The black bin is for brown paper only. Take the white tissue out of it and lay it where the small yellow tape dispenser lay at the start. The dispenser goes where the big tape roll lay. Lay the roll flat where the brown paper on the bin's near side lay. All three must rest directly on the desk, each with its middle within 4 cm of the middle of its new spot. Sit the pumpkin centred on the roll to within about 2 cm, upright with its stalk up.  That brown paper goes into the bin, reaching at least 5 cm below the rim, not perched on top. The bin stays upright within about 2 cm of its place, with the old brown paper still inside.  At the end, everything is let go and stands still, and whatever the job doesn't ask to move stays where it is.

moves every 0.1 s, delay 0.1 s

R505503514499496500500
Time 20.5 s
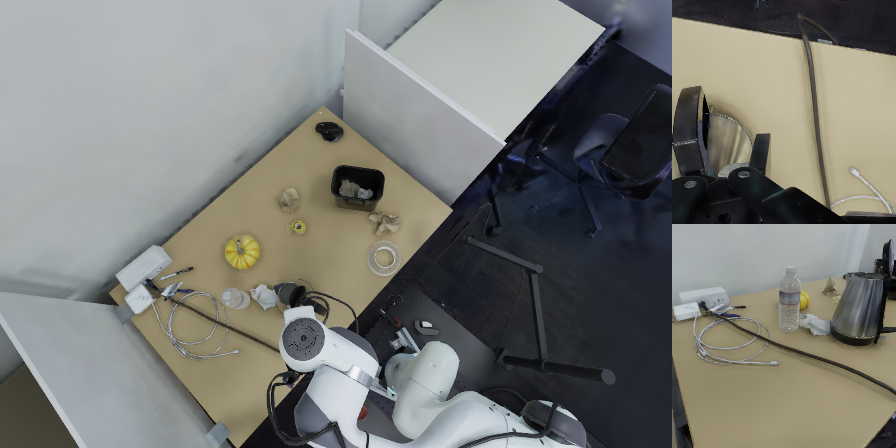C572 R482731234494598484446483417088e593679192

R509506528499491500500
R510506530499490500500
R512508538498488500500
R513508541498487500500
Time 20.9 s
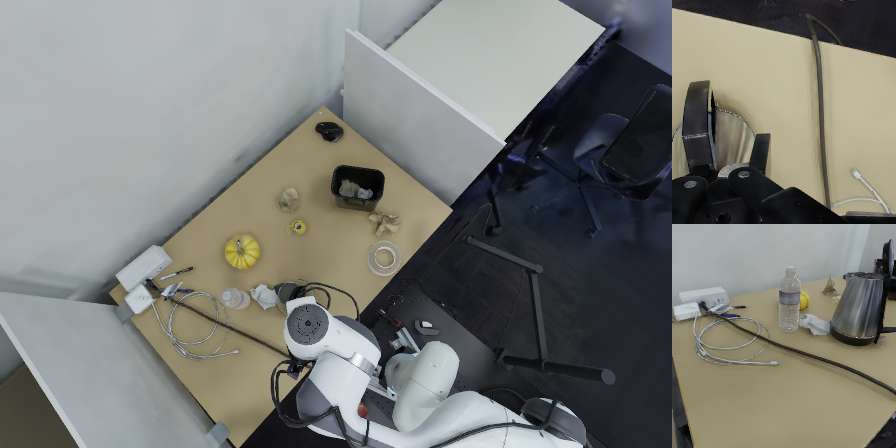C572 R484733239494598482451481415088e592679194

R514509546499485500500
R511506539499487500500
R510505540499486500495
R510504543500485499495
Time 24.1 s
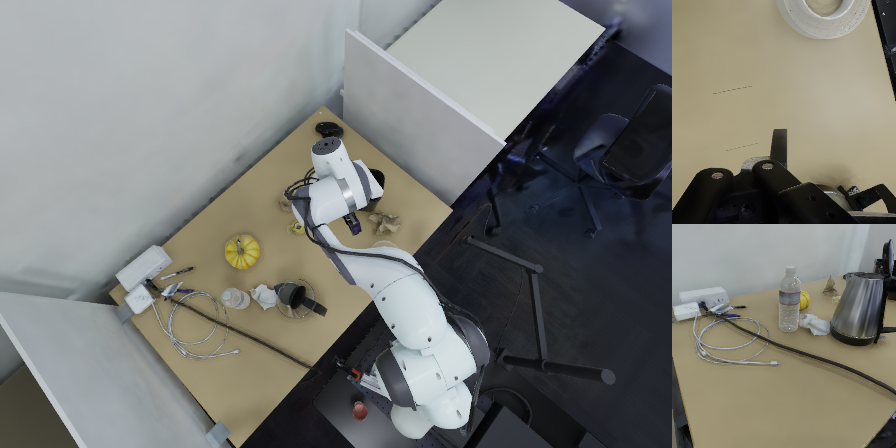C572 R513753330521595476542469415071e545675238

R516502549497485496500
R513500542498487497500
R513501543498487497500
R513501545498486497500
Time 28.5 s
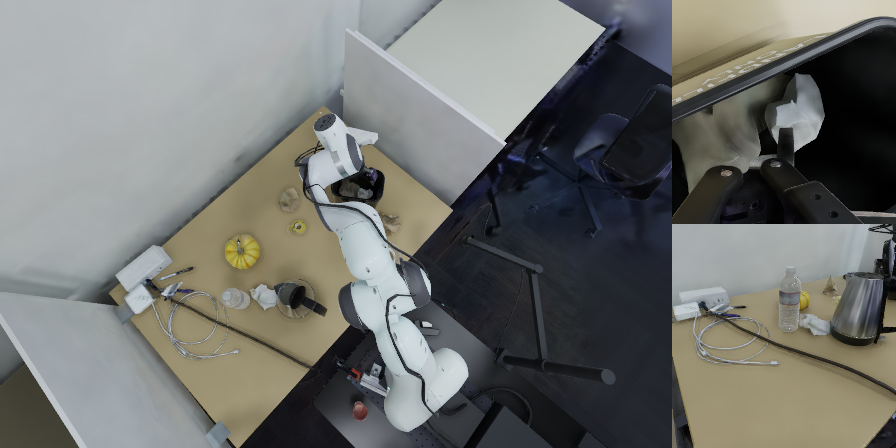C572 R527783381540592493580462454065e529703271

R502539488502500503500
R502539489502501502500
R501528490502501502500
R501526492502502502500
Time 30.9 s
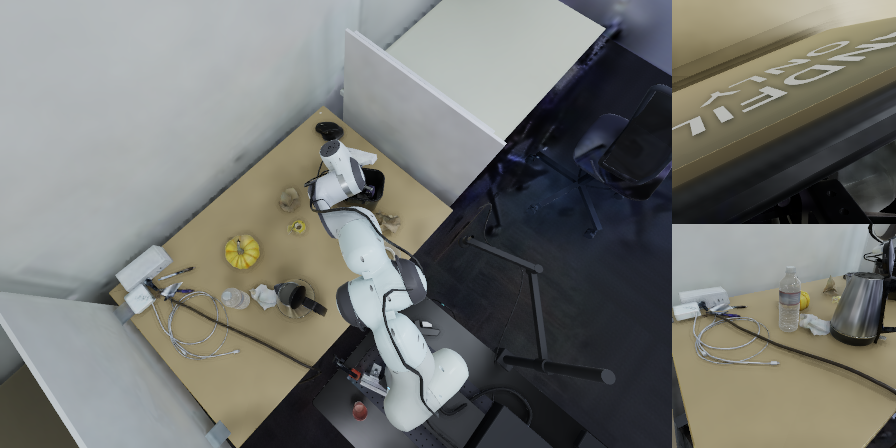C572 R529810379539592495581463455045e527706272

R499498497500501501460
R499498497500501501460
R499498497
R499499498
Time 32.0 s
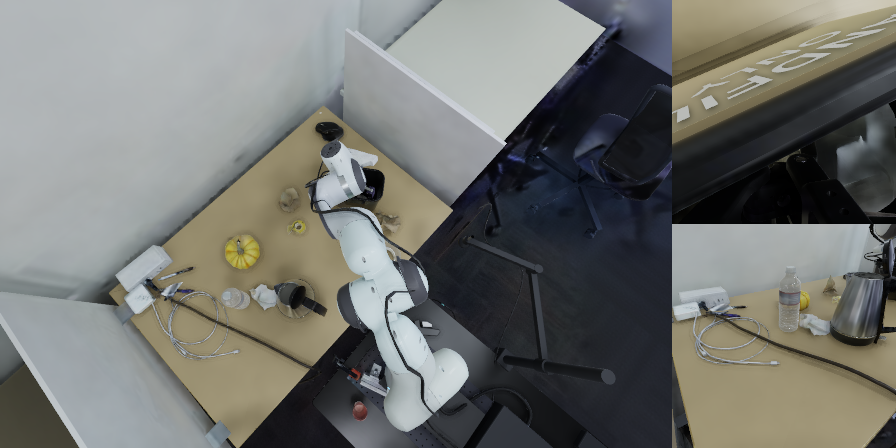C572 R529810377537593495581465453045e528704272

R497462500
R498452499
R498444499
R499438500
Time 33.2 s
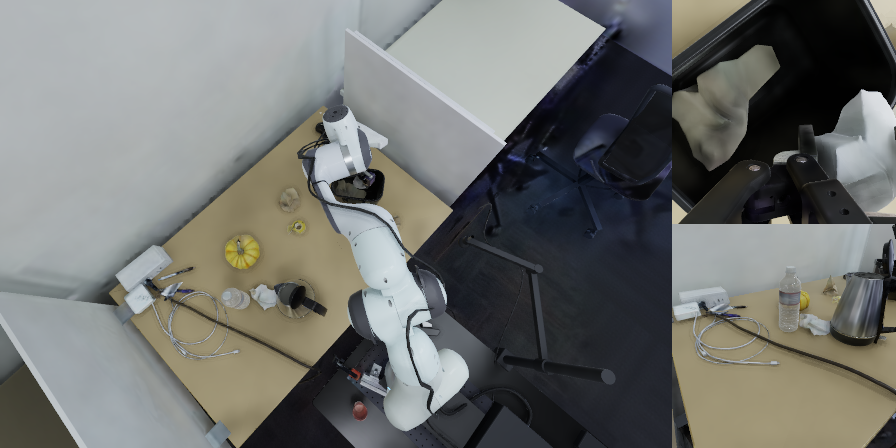C572 R523768372527596489567474431045e534693264

R488503453500520504490
R490509452502521504490
R492511459502518504490
R492515458503519504490
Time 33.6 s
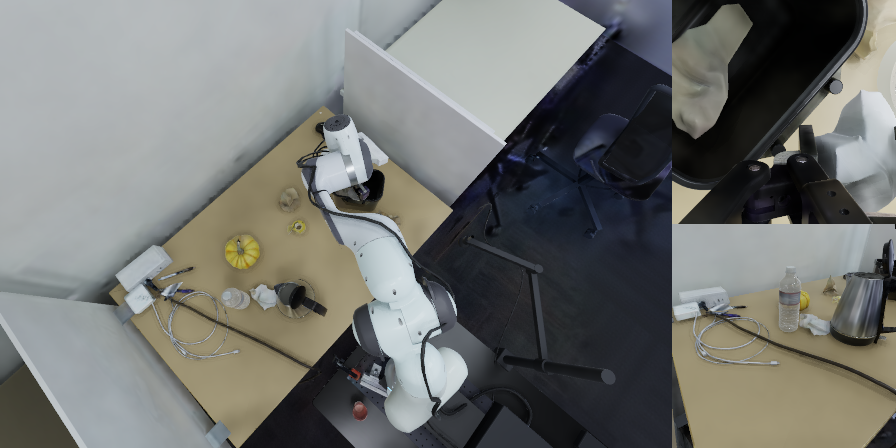C572 R519768360521597485553476418045e537686256

R491519458504520505490
R493518463504518504490
R493523463504519505490
R493526464504521505490
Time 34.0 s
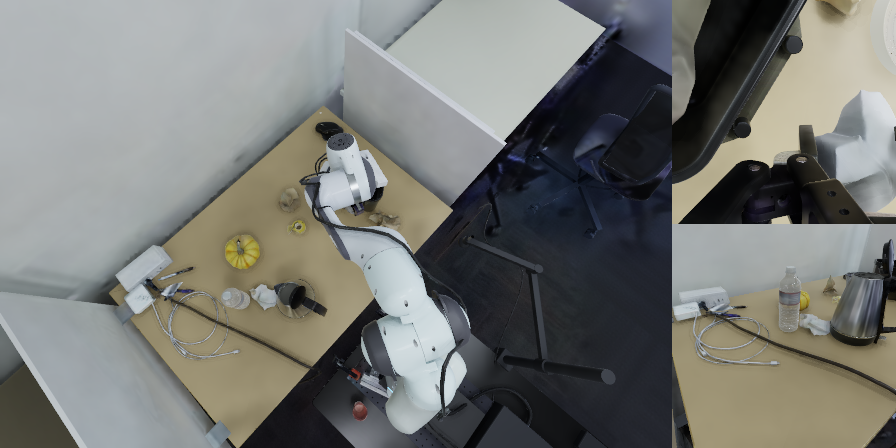C572 R517773351516598485539480410045e540680249

R494524470504518504490
R495529472504519504490
R494532475505520504490
R495529480504518503490
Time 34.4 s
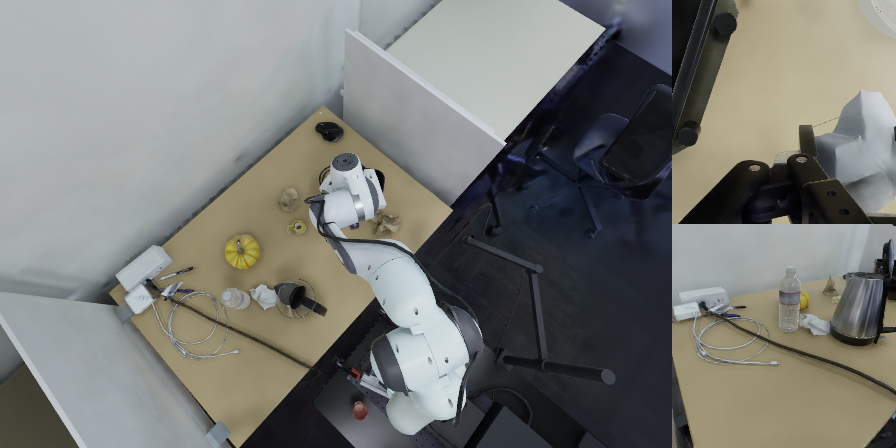C572 R514782341509599487520486403045e545677242

R495533482505519503490
R495536485505521503490
R496531489505518502490
R497535492505519502490
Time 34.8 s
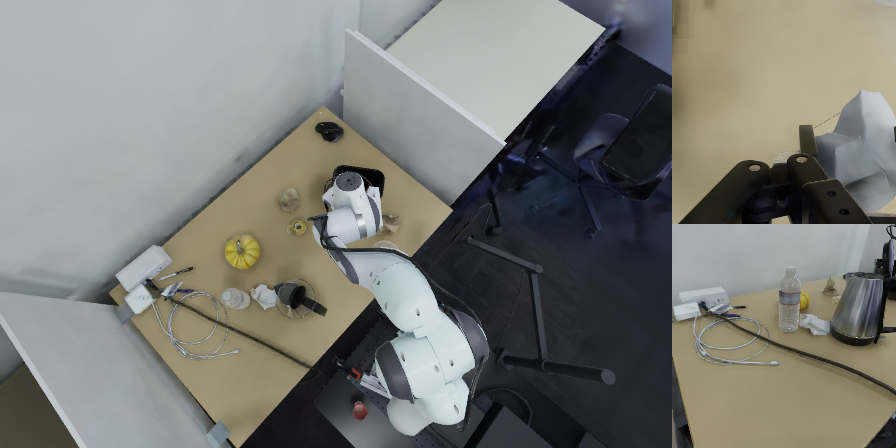C572 R512791336505599490504490401045e546675239

R496538496505520502490
R497533498505518502490
R498534502504517501490
R498533506504516500490
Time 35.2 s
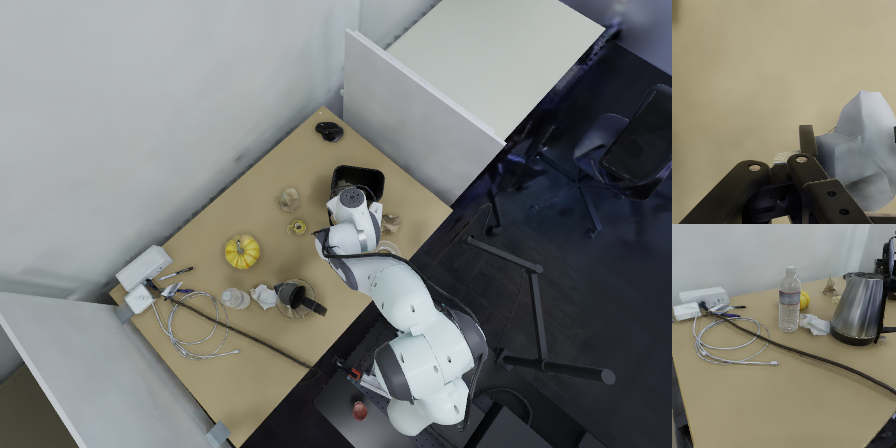C572 R511803332500600495483495402045e546675240

R498532509504515499490
R498528509503512499490
R498524509502508499490
R498520509501505499490
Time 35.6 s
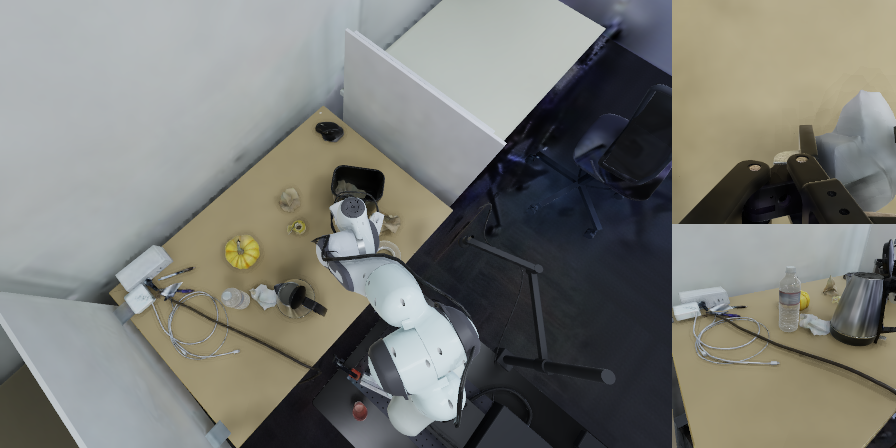C572 R511810332499600498471498404045e543677241

R499517509501503499490
R499515509
R500514509
R500513509
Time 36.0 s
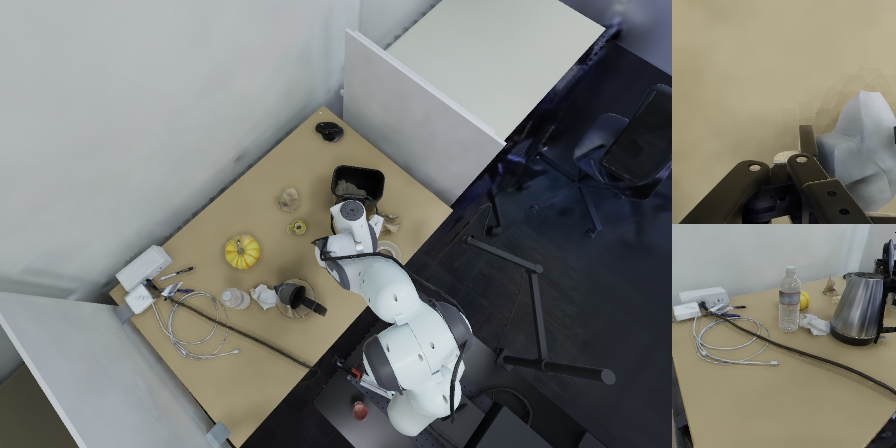C572 R511815332499600499467499406045e541678243

R500513509
R500514509
R500511509
R501509509
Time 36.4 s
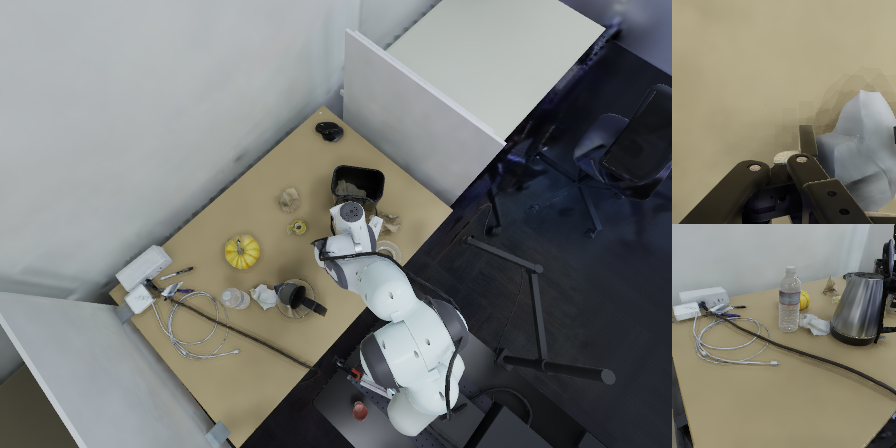C572 R510818332499600499466499406045e539679245

R501506509
R501505509
R501504509
R501504509
R501504509
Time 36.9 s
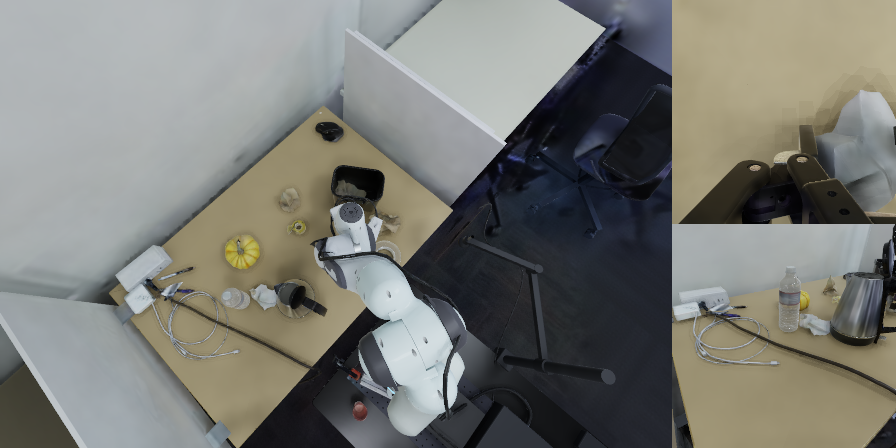C572 R510819332500600499465499406045e539679245

R501503508
R500502507
R500501504
hold
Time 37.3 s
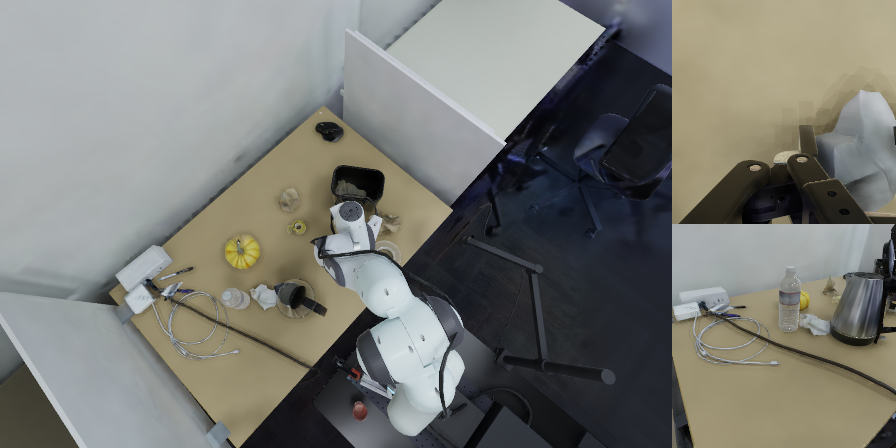C572 R510819334500600500466500406045e537680246

hold
R501501498
R501501498
R501501498
R501501498
R501500498
R501500498
R501500498
R501500498
R501500498
R501500498
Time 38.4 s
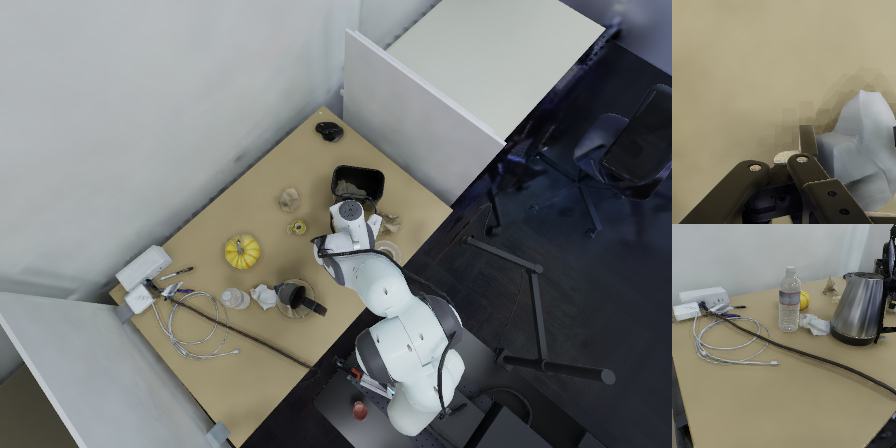C572 R510819335500600500466500406044e537681247

hold
hold
R501500499500500500523
R501500499500500500523
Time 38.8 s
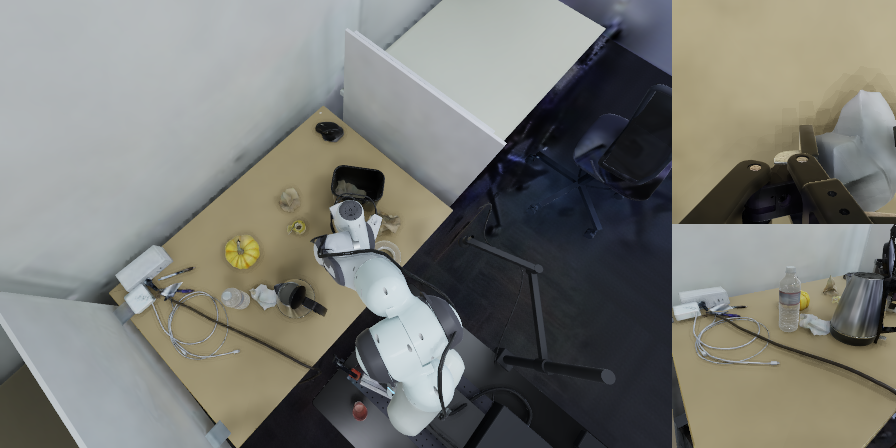C572 R510819335500600500466500406044e537681247

R501499499500500500523
R500497501501500500517
R499481501501500500508
R499466502
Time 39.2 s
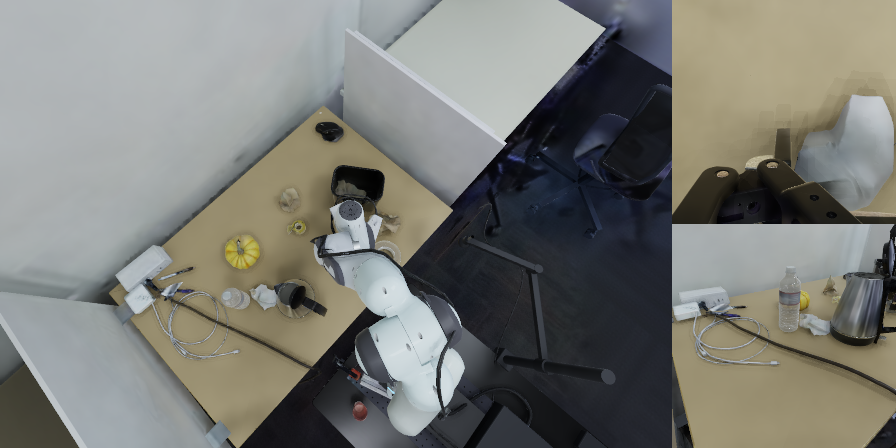C572 R511820334501600499466499406068e537681247

R514455497501498500500
R529448493502497500500
R541454489502497501507
R547463484502496501507
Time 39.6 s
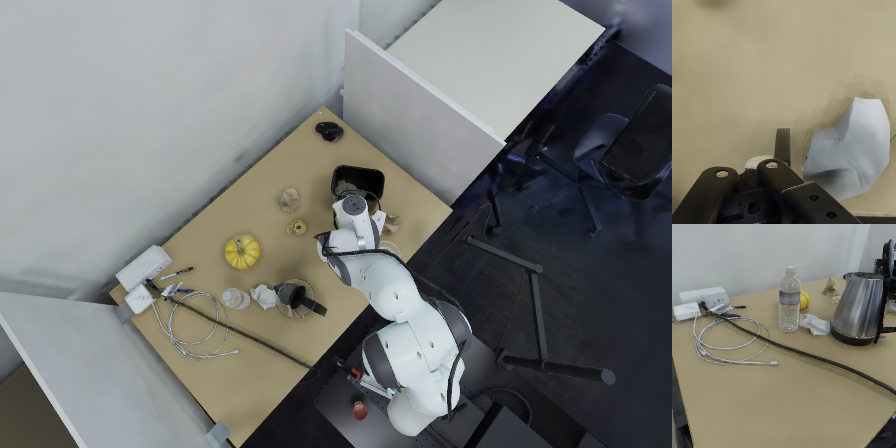C572 R515812335501600498468499405069e542678243

R548472482502495501505
R536480484502495501500
R535484489501495501500
R537487494501494500500
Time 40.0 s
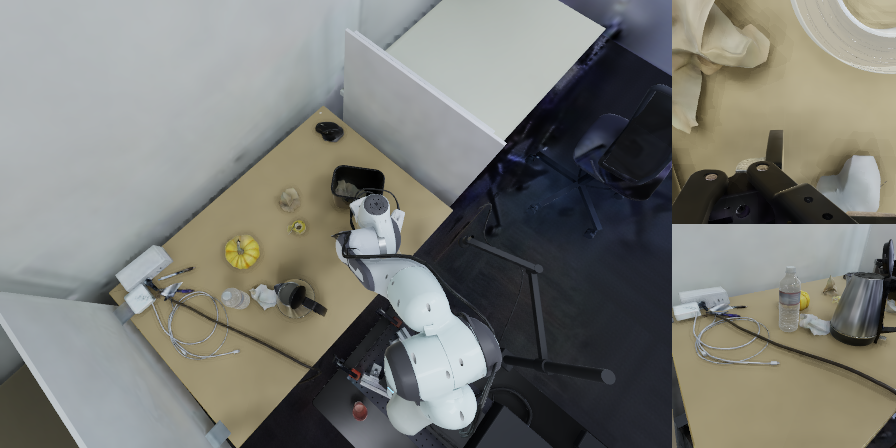C572 R528806333501600499470499405075e551674238

R543488498502494500500
R535490499502495500500
R531491509502495500509
R528491519502494500509
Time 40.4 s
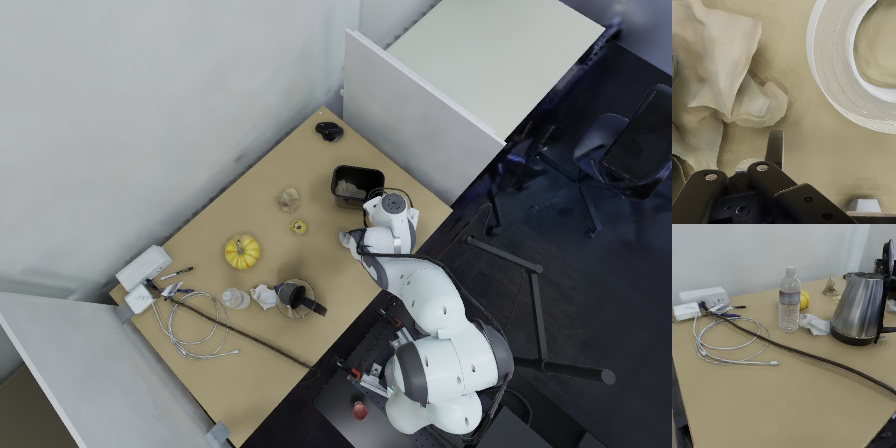C572 R541804333500600498474498403076e555673236

R527492527502494500507
R522493527501495500500
R514495530501496499500
R507496531501497499500
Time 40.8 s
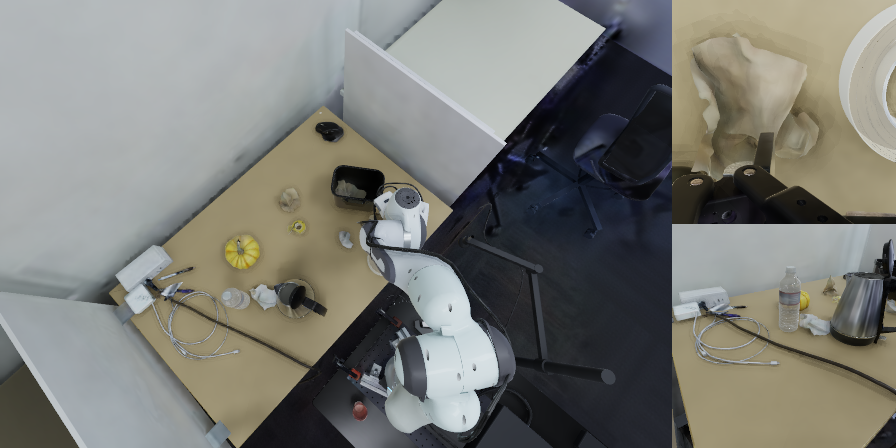C572 R549802337499600499479499402084e556673237

R503496531501497499500
R502496529
R502496525
R502496522500498500500
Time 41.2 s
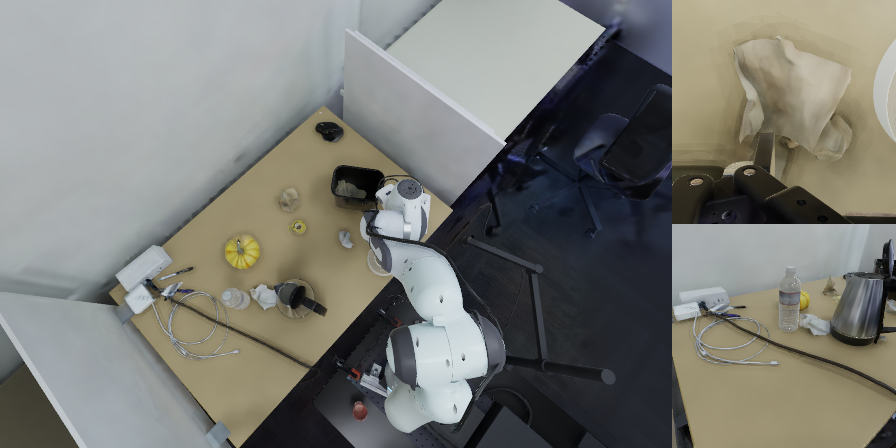C572 R550802344500600500482500402084e553675242

R501496519
R501496518
R500496517
R500496517
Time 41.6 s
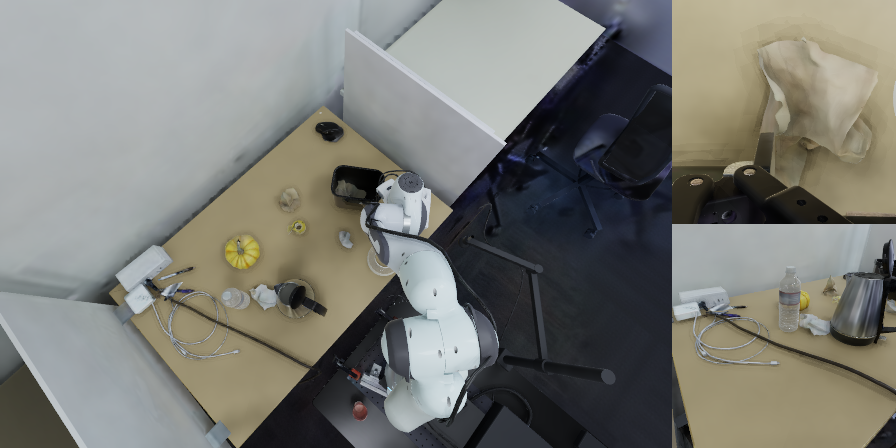C572 R552802348500600499483499401084e551677245

R499496514
R498496511
R497496509
R497496507
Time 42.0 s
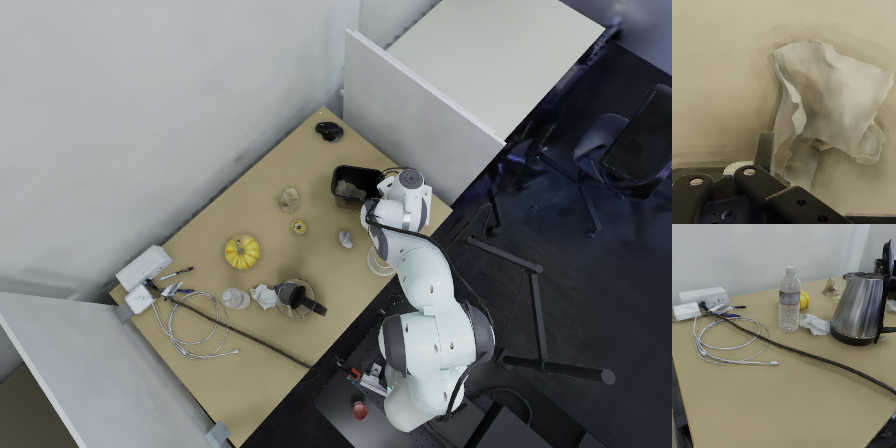C572 R552802350500600499483499401084e550678247

R497497506
R499498504
hold
hold
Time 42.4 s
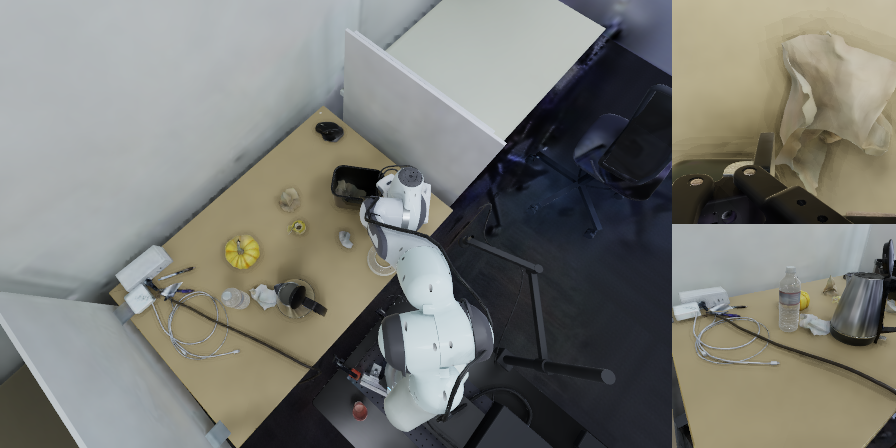C572 R551801352500600499483500401084e550678247

hold
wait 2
R498512500500502500500
R497521501500505500500
R498522501501505499500
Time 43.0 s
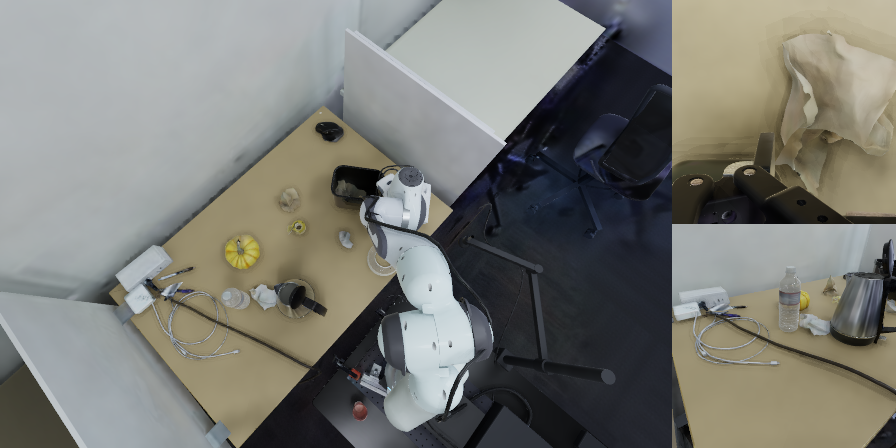C572 R551802352499600499482499402084e549678248

R500525503501504499500
R501523503502503499500
R501521503502503499500
R501518503502502499500
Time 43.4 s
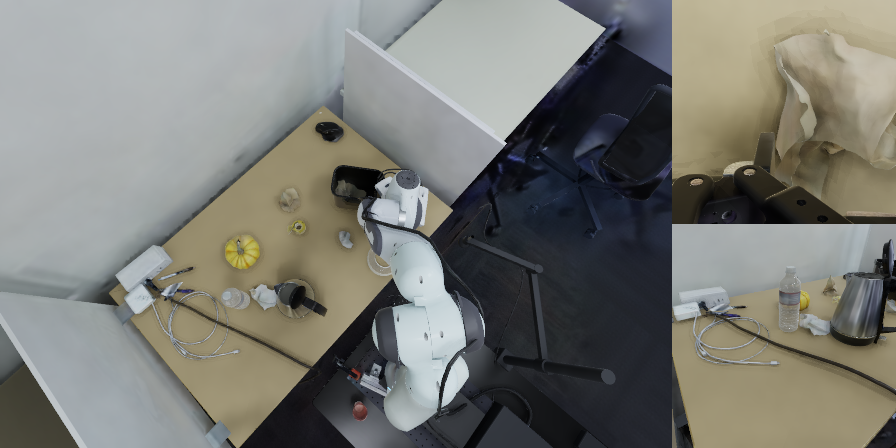C572 R550808352499600498479498402084e547680251

R501515503
R501512503
R501511503503500500500
R502510503503500500500
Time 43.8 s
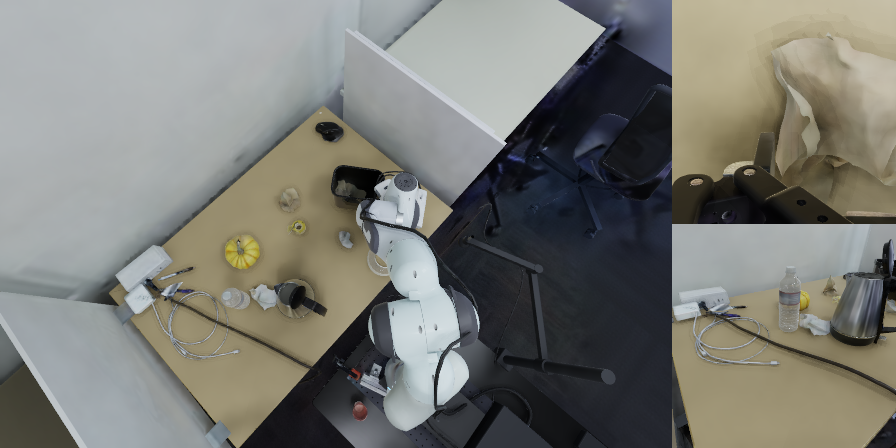C572 R550813352500600497478497402084e545682254

R502510503
R502507502
R501504502
R501502502
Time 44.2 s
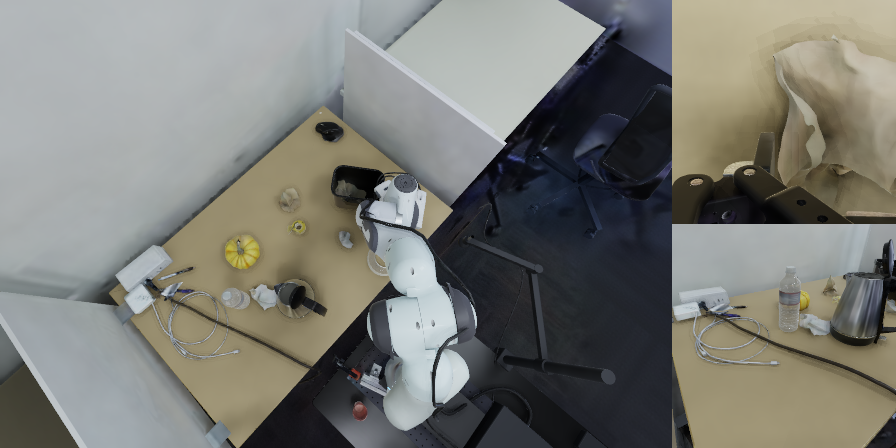C572 R550815352500600497478497402084e544683255

R501501502
R501500502
R501500502
R501501500502500499460
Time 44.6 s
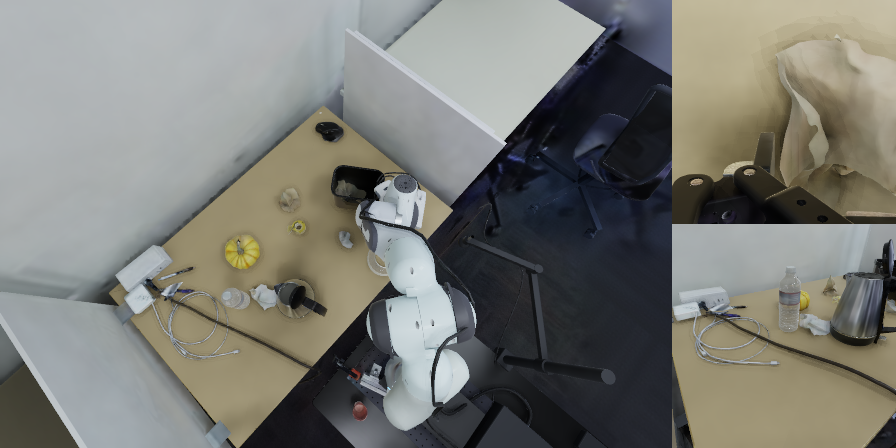C572 R550815352500600498478498402084e544683255

R501501498501500499460
R501501497501500500460
R500500498500500500460
R500499498500500500460
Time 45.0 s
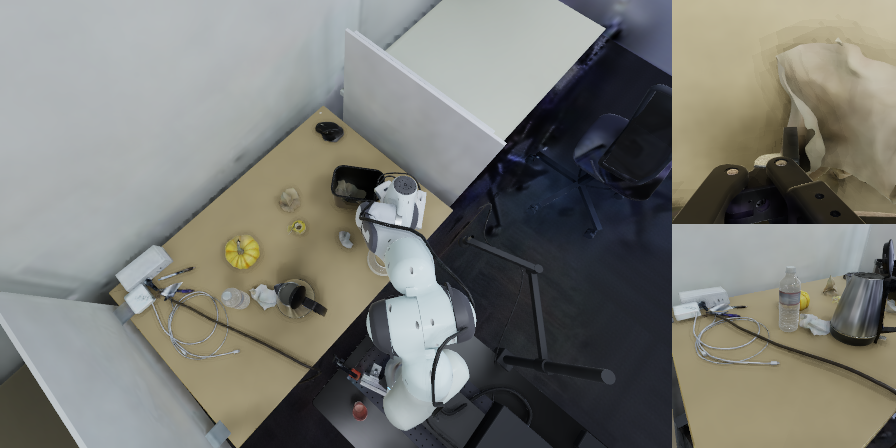C572 R551816353500600500478500402059e544683255

R499498499500500500460
R499498499500500500460
R499498499500500500460
R499498499
